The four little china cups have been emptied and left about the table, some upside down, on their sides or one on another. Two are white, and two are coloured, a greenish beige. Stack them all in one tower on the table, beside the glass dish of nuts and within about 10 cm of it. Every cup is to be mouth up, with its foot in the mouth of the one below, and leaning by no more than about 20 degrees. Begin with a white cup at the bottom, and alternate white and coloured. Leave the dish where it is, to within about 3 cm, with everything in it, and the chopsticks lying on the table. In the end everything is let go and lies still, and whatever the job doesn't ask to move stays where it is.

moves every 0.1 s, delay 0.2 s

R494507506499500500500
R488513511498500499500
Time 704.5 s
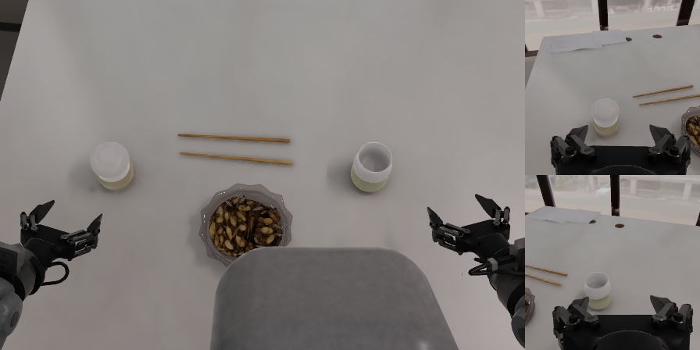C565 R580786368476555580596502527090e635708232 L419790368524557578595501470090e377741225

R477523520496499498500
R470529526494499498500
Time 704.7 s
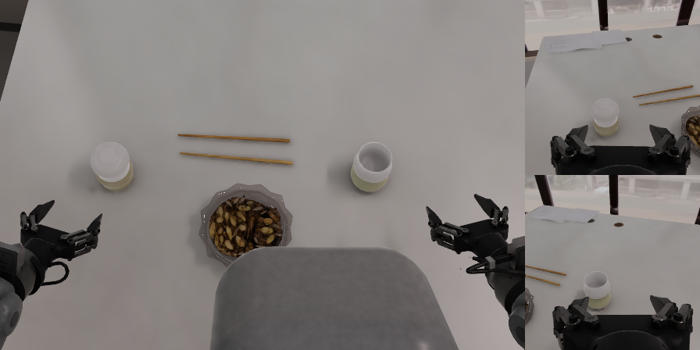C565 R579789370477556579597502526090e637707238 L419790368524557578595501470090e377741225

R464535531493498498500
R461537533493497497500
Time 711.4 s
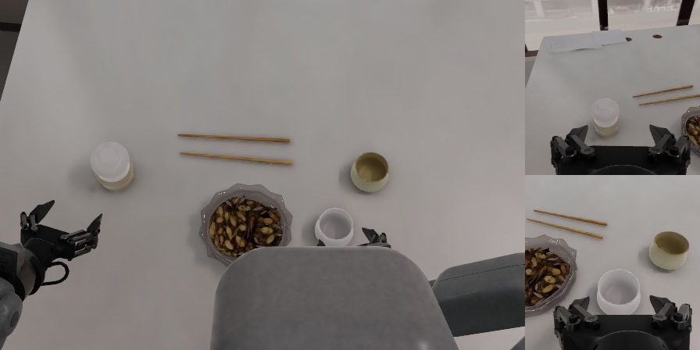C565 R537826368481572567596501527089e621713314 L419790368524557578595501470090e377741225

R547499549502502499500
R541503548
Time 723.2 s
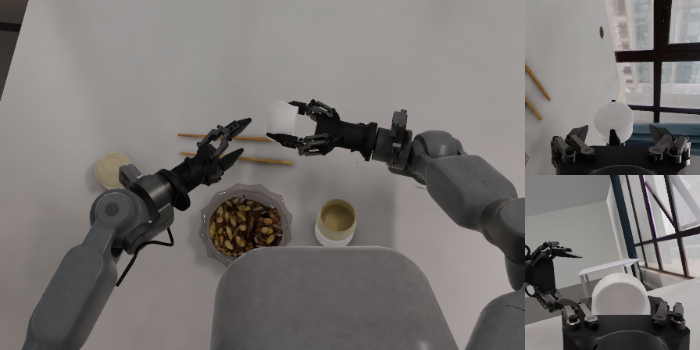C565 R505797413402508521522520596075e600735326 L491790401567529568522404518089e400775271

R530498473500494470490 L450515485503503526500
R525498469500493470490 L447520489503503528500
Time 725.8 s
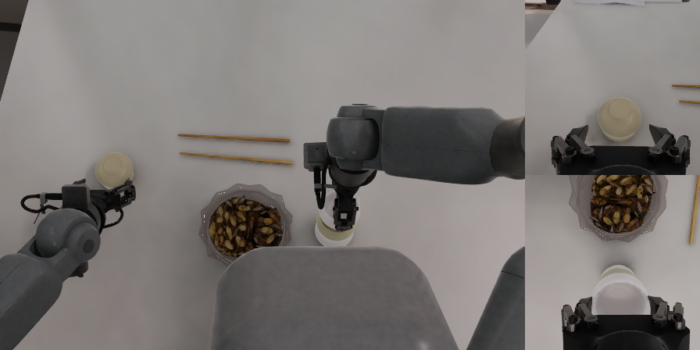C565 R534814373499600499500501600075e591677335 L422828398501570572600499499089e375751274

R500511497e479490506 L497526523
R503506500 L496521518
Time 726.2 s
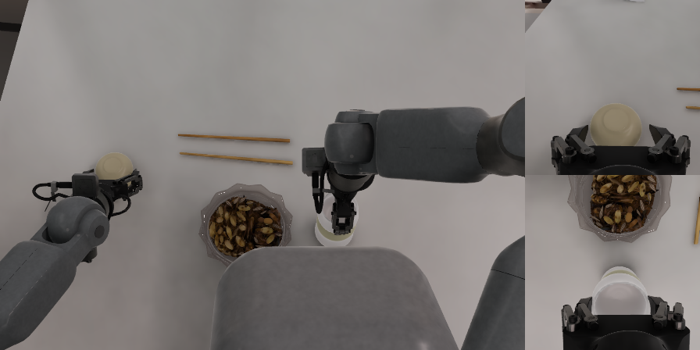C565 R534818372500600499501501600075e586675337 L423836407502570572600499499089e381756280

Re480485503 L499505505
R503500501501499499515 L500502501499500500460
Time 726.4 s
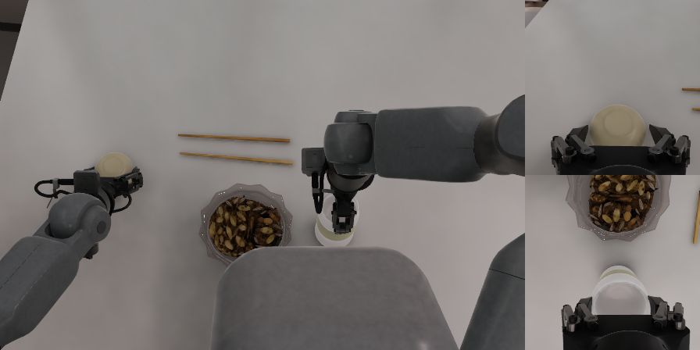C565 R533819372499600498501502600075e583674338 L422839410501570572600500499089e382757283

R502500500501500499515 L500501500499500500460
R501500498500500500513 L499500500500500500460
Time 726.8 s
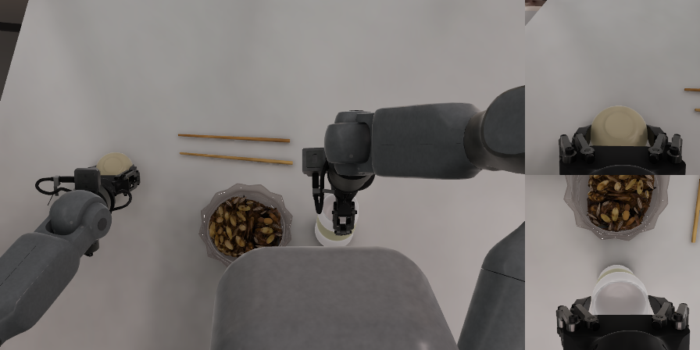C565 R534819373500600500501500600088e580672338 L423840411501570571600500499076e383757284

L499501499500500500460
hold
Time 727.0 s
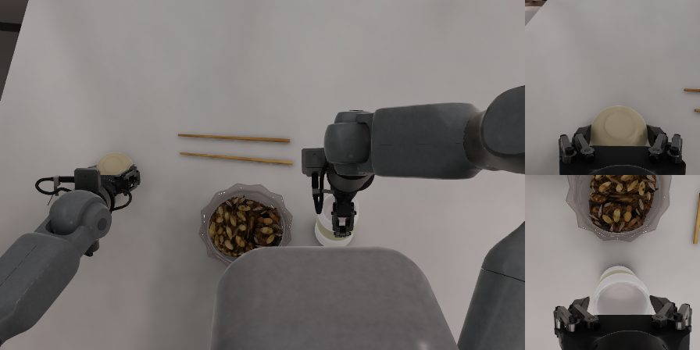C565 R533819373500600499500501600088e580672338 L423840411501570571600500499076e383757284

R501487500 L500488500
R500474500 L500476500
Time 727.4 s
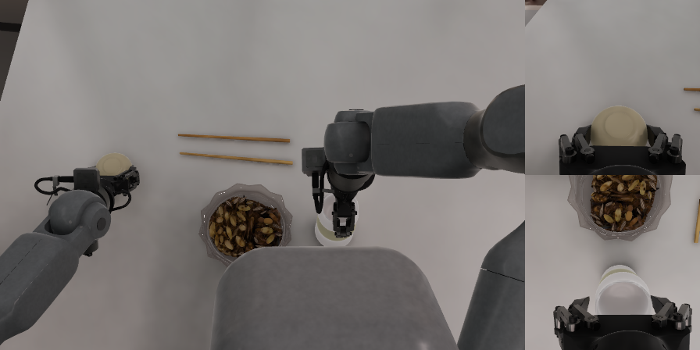C565 R534815372500600498501502600088e580668336 L422837410501571571600500499076e381755283

R498460507502499505500 L511472502500500477490
R494469509502500511500 L518472501500500472490e487485492
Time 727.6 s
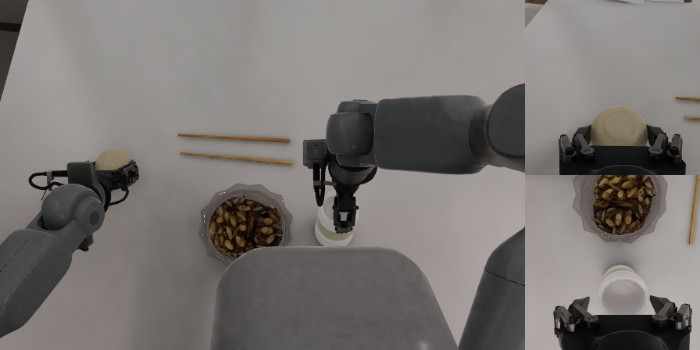C565 R534806372500600498501502600088e579661333 L424831411509570571599488499076e379753282

R489475514501501516500e524493484 L522472502500500471490e491489494
R481475521501501519500e525501488 L522474502500500472490
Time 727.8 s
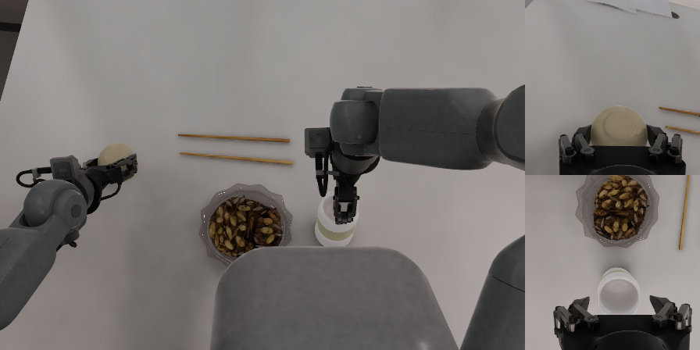C565 R532800373492600499500501600088e582657330 L430825410524567570594467499076e377750280

R478479528501502520500 L525476502499500471490
R475483529501502521500 L524479501499500471490
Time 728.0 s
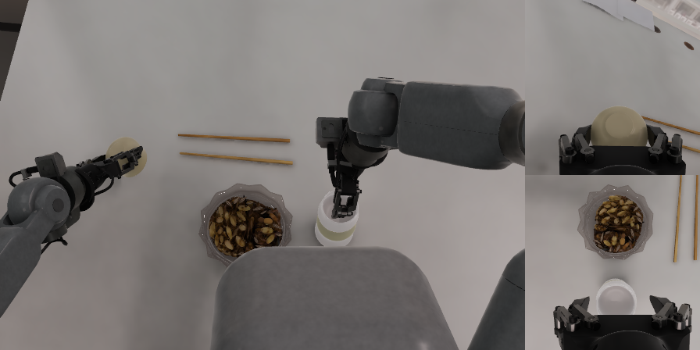C565 R527796377479598499499501600088e587657327 L435819411538560570585448498076e376749279

R473488528501502521500 L526480501499500471490
R472490527501502520500 L526482500499500471490
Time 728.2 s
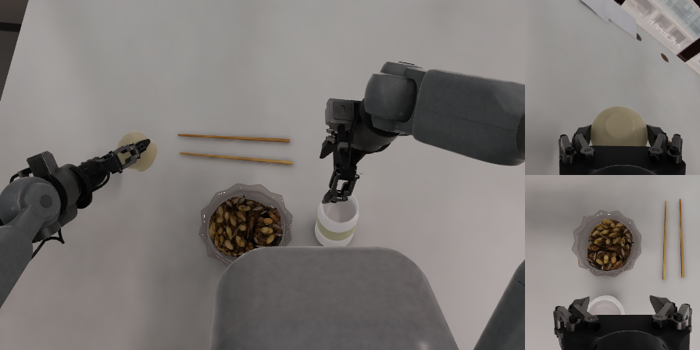C565 R522792382465593500500500600088e591660327 L441814411550551570572431498076e376751278

R471492527500502520500 L527482501499500471490
R471493527500501521500 L527482501498499471490
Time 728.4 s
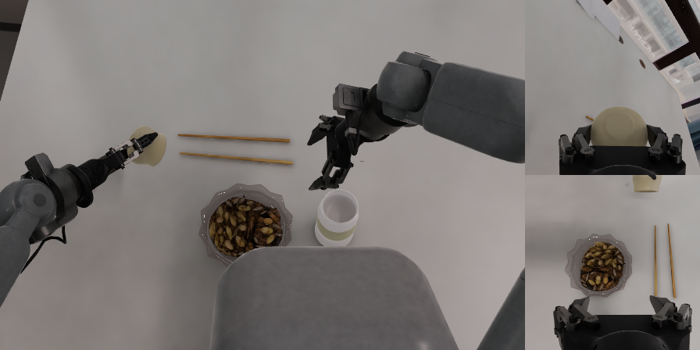C565 R517790386454589501501500600088e594664328 L446810411558542570560420498076e378753278

R471495527501501521500 L527482501498500471490e515515506
R471497526500501520500 L527483501499500471490e517515508
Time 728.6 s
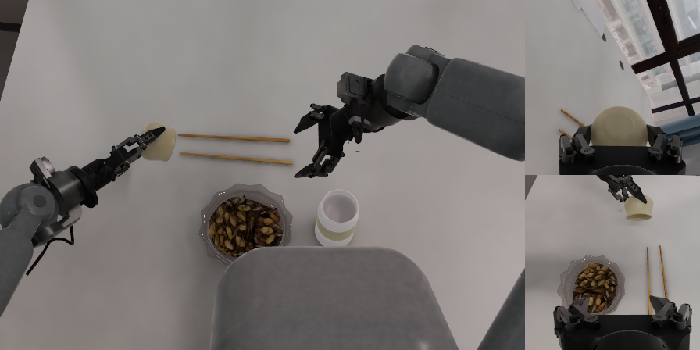C565 R509787393439579501501500600088e596672330 L453805412567526569537407498076e381757279

R469499524500501520500 L527485501499500472490
R468500524500501520500 L529484501499500472490
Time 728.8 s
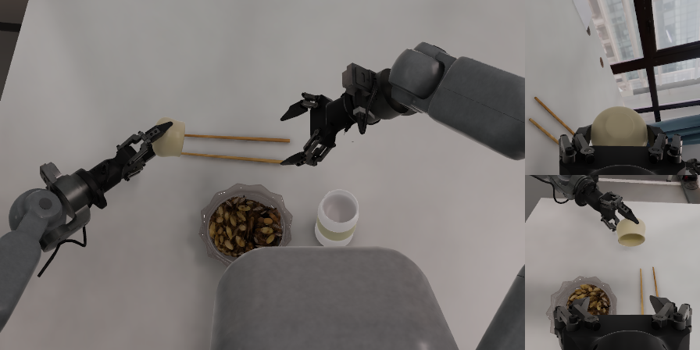C565 R504785397430572502501499600088e597677332 L458802412571515569522402499076e384760280

R469504519500501519500 L526485501498500475490
R470505517500501517500 L522487501498500477490e521513511
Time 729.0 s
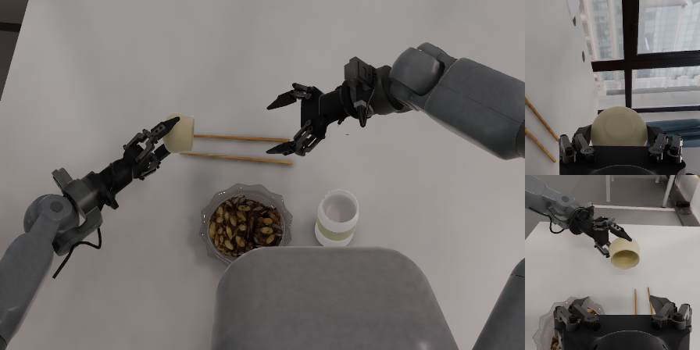C565 R496784403418558502502499600088e596687335 L466796412572496569496400499076e390765282

R475507510499500513500 L517489501499500481490e515507512
R478507507500500511500 L516493500500501486490
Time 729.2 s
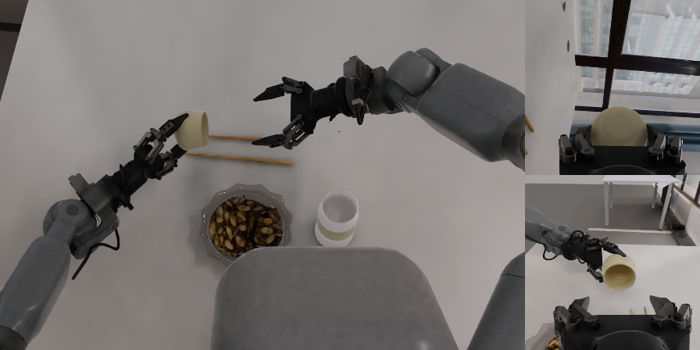C565 R492784406413549503503499600088e594693337 L469794412571488569483401500076e394768283

R485505503500500508500 L510494501500501491490
R490505500499500505500 L505496502500500494490
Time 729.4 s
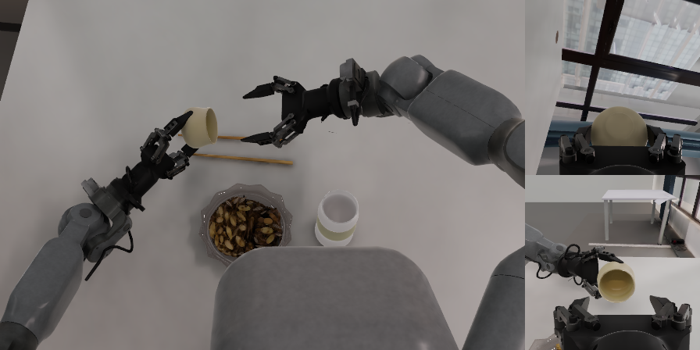C565 R486785408408540503503499600088e591701339 L473792412569477569469405500076e397770285

R495502501 L501497502500499497490e498497506
R498500500 L501498501e496495505
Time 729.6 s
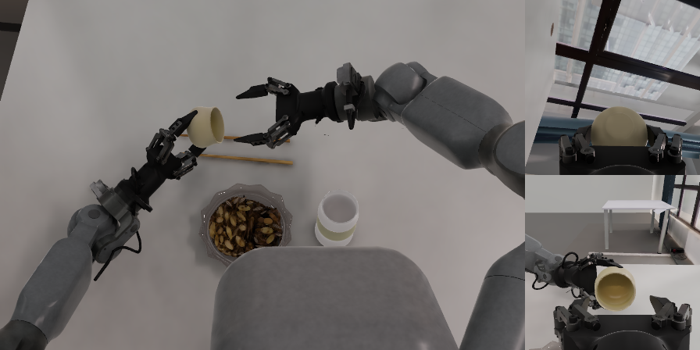C565 R485786408407536503503500600088e590704340 L475791412568475569465406500076e399770286

R499499500 L501498500
L500497500
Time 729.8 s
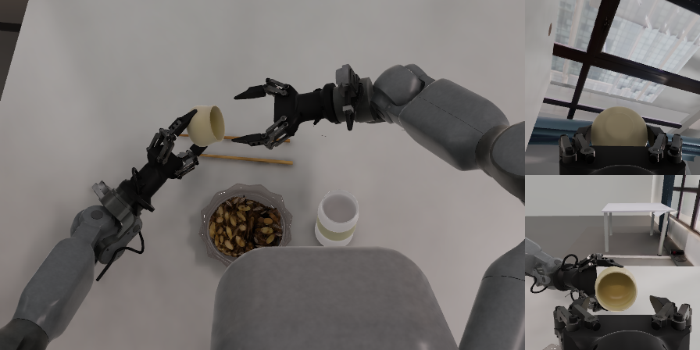C565 R484787408407536503503500600088e590705340 L475791412568474569464407500076e399770287

L500497500
L500497501
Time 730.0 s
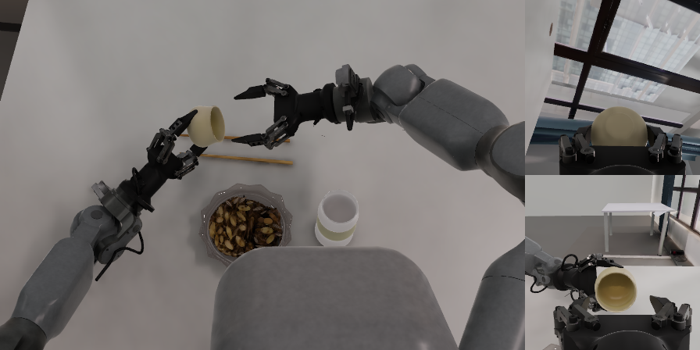C565 R484787408407536503503500600088e590705340 L475791412568475569464407500076e398770287

L500498501
hold
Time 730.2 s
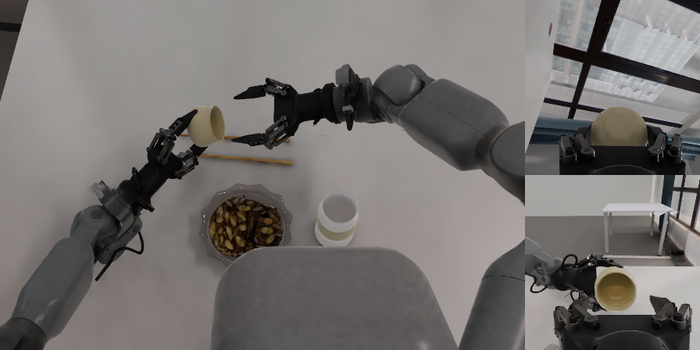C565 R484786408407536503503500600088e590705340 L475791412568474569464407500076e398770287

hold
hold
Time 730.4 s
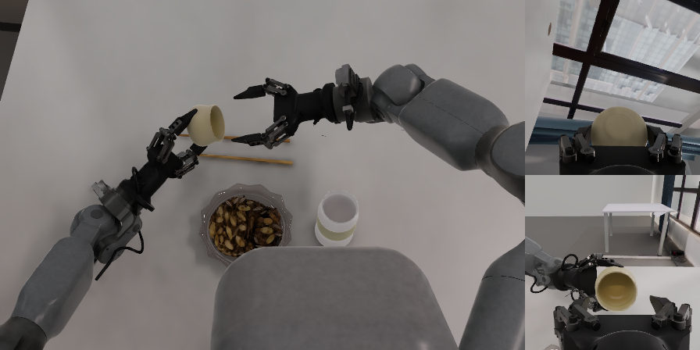C565 R484786408407536503503500600088e590705340 L475791412568474569464407500076e398769287

R486505499
R471509498
R463512497
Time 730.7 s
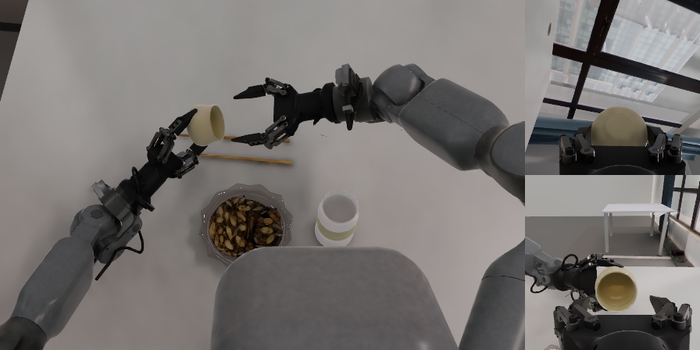C565 R483787409407536504504500600088e589706340 L475791412568474569464407500076e398769287

R465513498 Le494492507
R473512500 Le492491509
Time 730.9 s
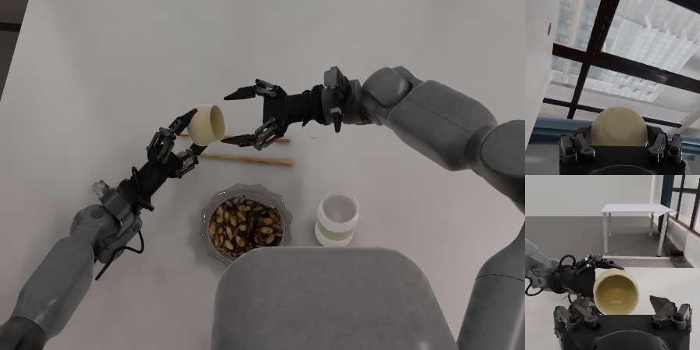C565 R477788408407535503504500600088e586707341 L475791412568474569464407500076e398769287

R479510499
R488506500
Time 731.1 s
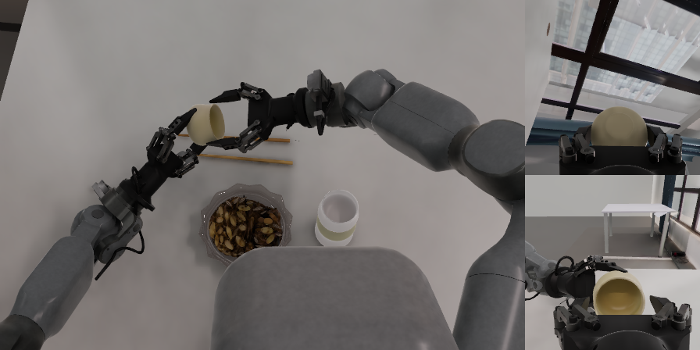C565 R470791408406535503503500600088e581709343 L475790412568474569464407500076e397768289

R494503500
R498502501500500499460 L500502499e495493506
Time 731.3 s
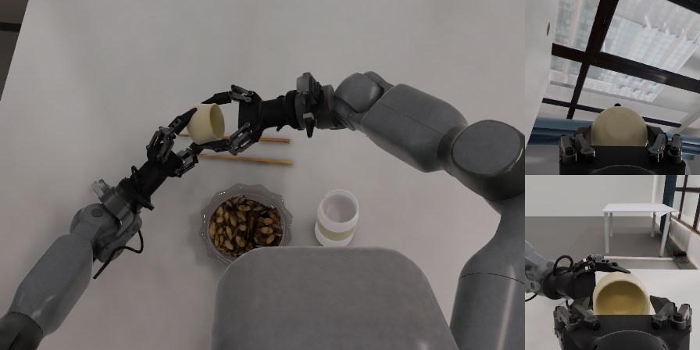C565 R468792408406535503503500600088e579710344 L475790413568474569464407500076e396768289

R500501501500500499460 Le495493506
R500501500500500500460
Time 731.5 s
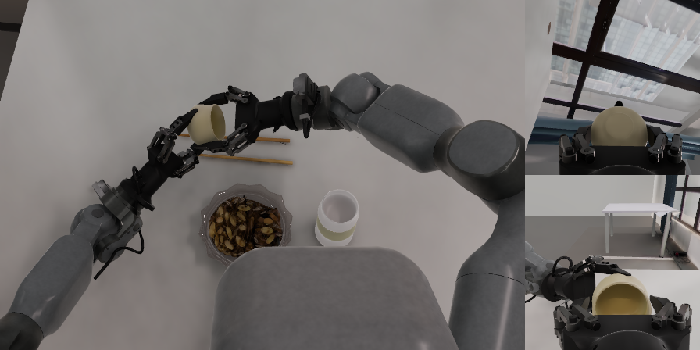C565 R467792408406535503503500600084e579710344 L475790412568474569464407500076e396767289

R501501500500500500460
R501501500500500500460
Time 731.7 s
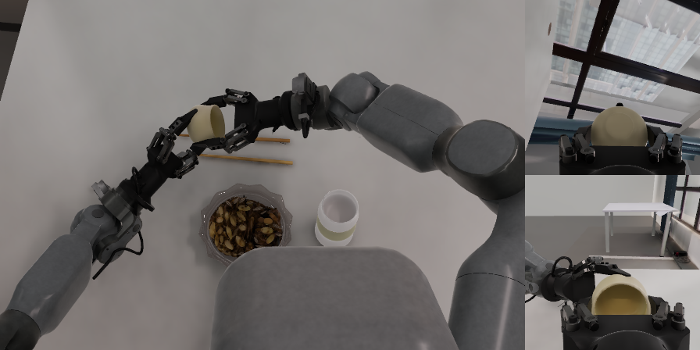C565 R466792408407535503503500600076e578710344 L475791412568474569464407500076e395766290

R501501501500500500460
R500501500 L500499500500500500515
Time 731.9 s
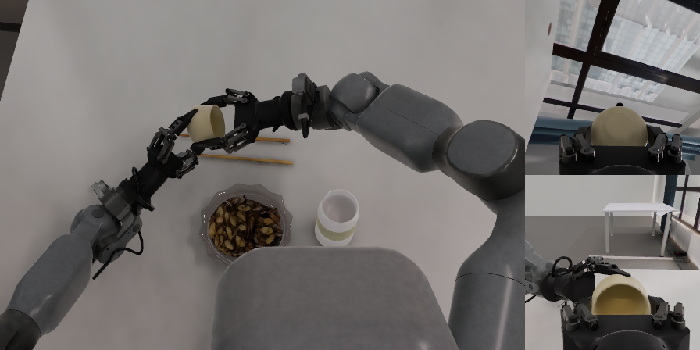C565 R466792408407535503503500600076e578710344 L475791412568474569464407500076e395766290

L499499500500500500515
L500499500500500500513
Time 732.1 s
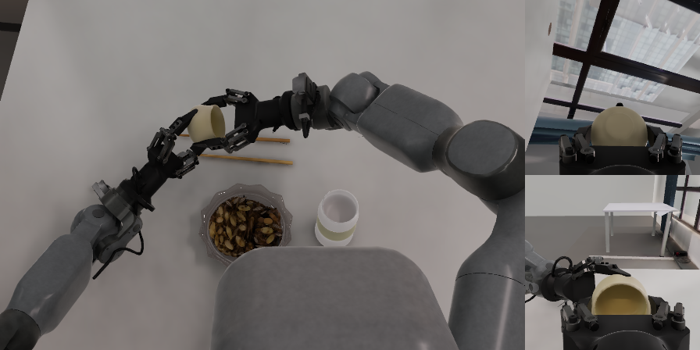C565 R467792408407535502503500600076e578711344 L475791412568474569464407500076e395766290

hold
hold
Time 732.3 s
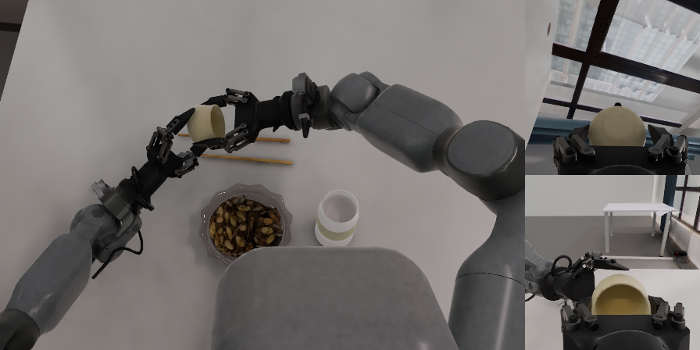C565 R467793408407535503503500600076e578711344 L475790412568474569464407500089e395766290

hold
hold
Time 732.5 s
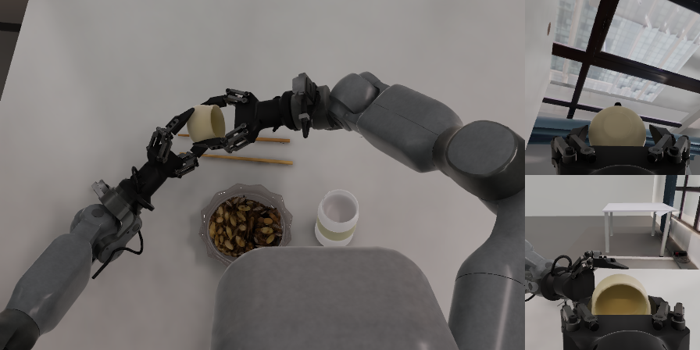C565 R467793408407535503503500600076e578711344 L475790412568474569464407500089e395766290

R508496508 L491504491
R517493516 L482507482
R530492517502498493490 L473513474
R538493510504495485490 L471514470
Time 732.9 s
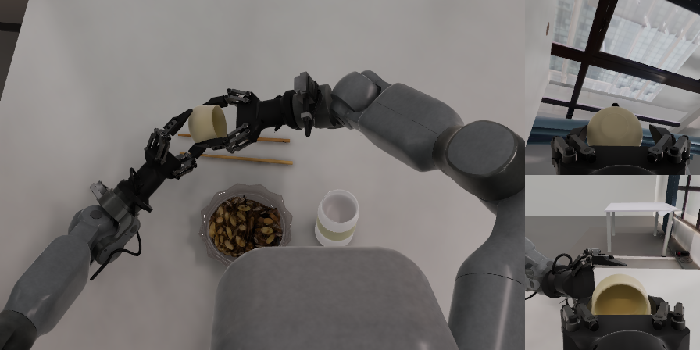C565 R469792410407536501502500600076e578710344 L471791409567474569464407500089e393765288

R548491495506492478490 L479510478
R554490481507490475490e523442489 L489507487e490491499
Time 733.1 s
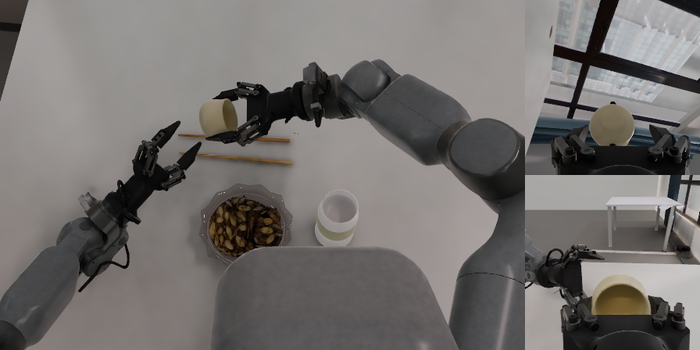C565 R474792411409542499499499600076e579708344 L467793405567474569464407499089e390764285

R556493470507490474490e524440484 L494503489e492491503
R554493467507490475490 L491505488
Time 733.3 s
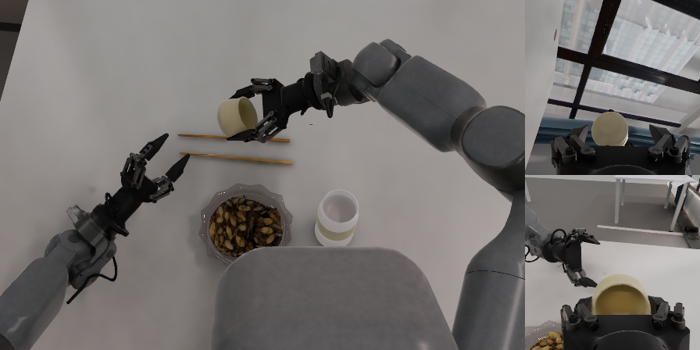C565 R487792407421561495489495599076e583695342 L463795401567474569464407500089e387762283

R553495462507489474490 L489505489
R551497462507489474490 L490505489
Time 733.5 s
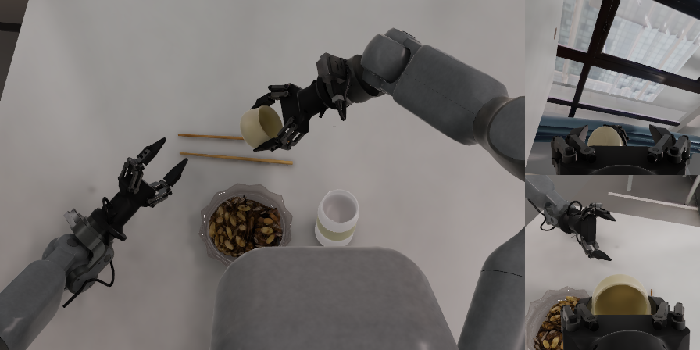C565 R498792400434575493481493598076e587684339 L461795399567474569464407500089e385760283

R550499460506489474490 L493505490
R549502459506489473490 L494504492e495493503
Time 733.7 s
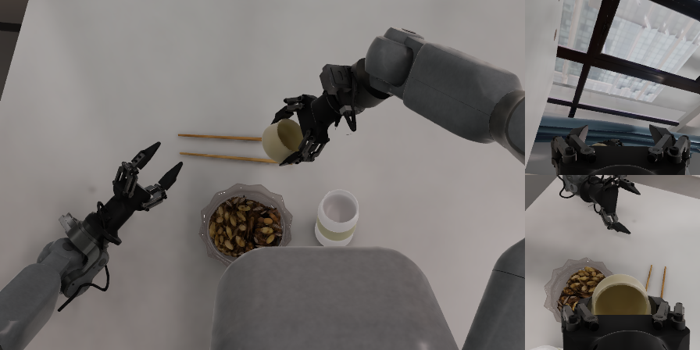C565 R507793395445583492475492596076e588676336 L459796397567474569464407500089e385760282

R543506461506489475490 L497503494e496493506
R538509464506490477490 L498502497
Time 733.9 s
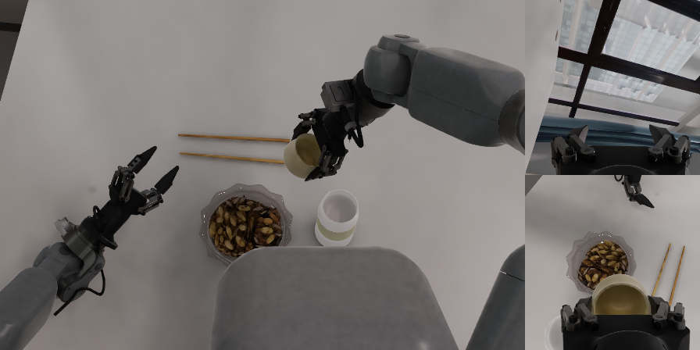C565 R517794387463593493466494594076e587666333 L458797396567474569464407500089e384759281

R530514472504492482490
R521516478503493485490e486493502
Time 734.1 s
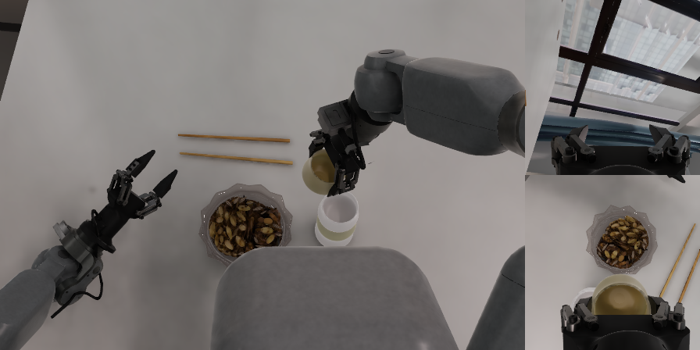C565 R528797378484599496457496590076e583658330 L457797394568474569464407500089e383757282

R512514489502496490490
R503512492501497494490 Le498495507
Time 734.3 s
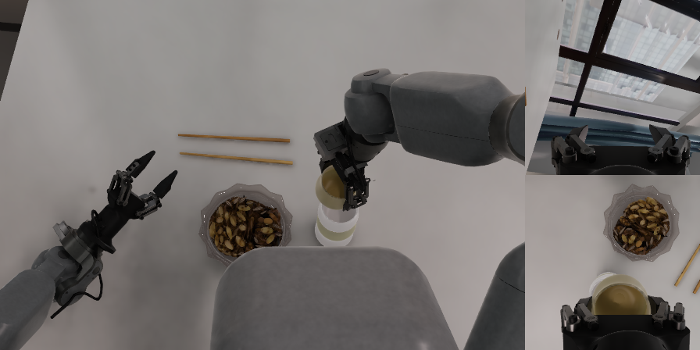C565 R532799375492600498454498589076e581656329 L457797394568474569464407500089e383757282

R500506498501499497490 Le498495507
R500502498
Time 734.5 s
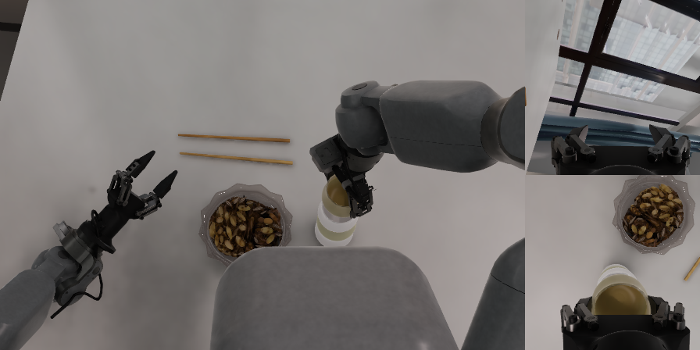C565 R534802373499600499451500587076e579656330 L457797394567474569464407500089e382757283

hold
hold
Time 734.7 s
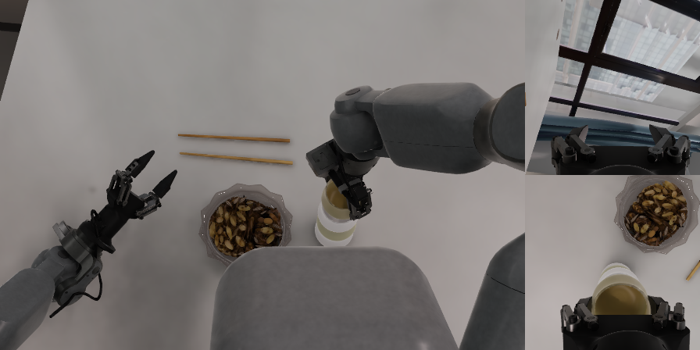C565 R534803372500600499451500587076e578656331 L457797395568474569464407500089e382756284

hold
hold
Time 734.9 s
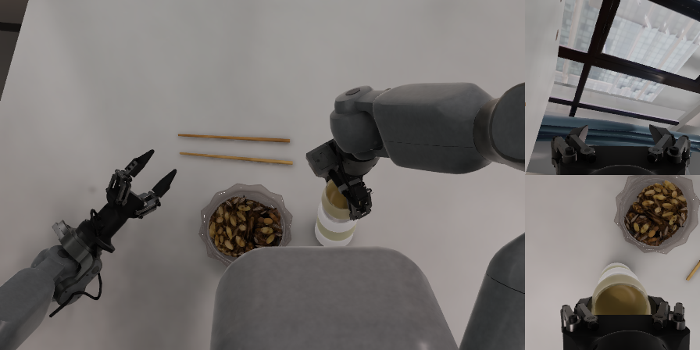C565 R534803372500600499451500587076e578656331 L457797394568474569464407500089e382756284

hold
hold
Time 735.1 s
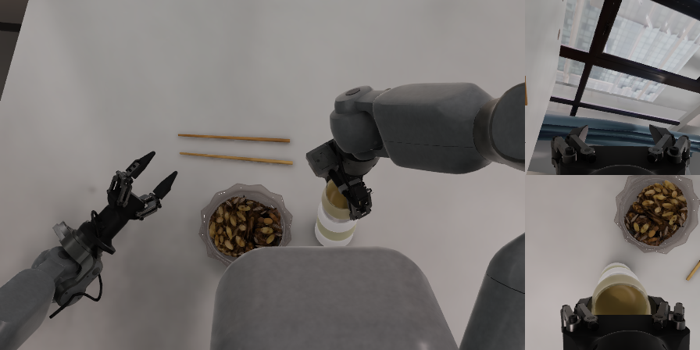C565 R534803373500600499451500587076e578656331 L457798394568474569464407500089e382756284

hold
hold
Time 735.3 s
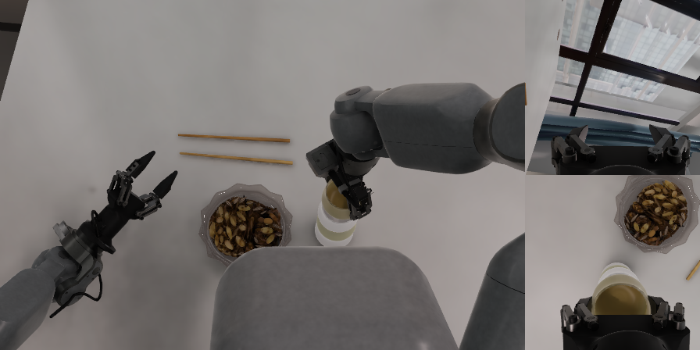C565 R534803372500600499451500587076e578656331 L457797394568474569464407500089e382756284

R499505500
R498510500
R499512499
R500510500
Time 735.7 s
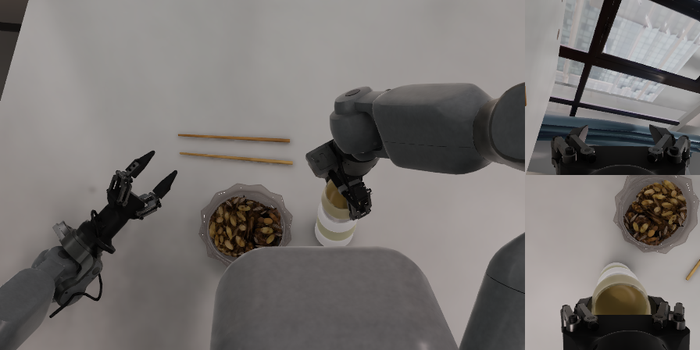C565 R534804372500600500451500587076e577657332 L457797394568474569464407500089e382756284

R500507501e507511504
R501505501e508510503
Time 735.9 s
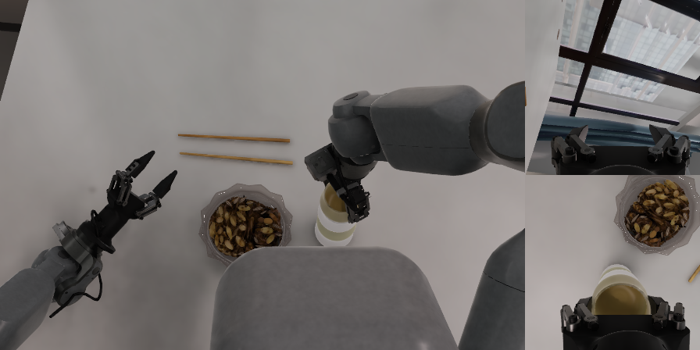C565 R533806372500600499451500587076e577658332 L457797394568474569464407500089e382756284

R498503500500500500514
R500501501500500500514
